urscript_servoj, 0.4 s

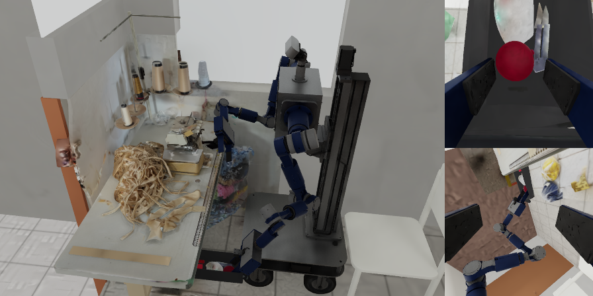R joints -79 115 78 -94 44 98 41, 309 140 176, -15 90 -40, -33 -43 -84, 85. L joints -68 -97 33 -126 -40 86 47, 214 589 -64, 53 1 -85, 1 -100 0, 55. Camera 113 1616 1232, 12 -82 -56, -99 -14 0
servoj([-1.3791, 2.0151, 1.3659, -1.6396, 0.7698, 1.7030, 0.7222]) # right
rq_move(3) # right
servoj([-1.1857, -1.6896, 0.5813, -2.2060, -0.6918, 1.5083, 0.8227]) # left
rq_move(91) # left

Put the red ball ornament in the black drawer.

rq_move(1) # right
servoj([-1.1614, -1.6559, 0.5155, -2.3065, -0.7645, 1.6109, 0.7703]) # left
rq_move(94) # left
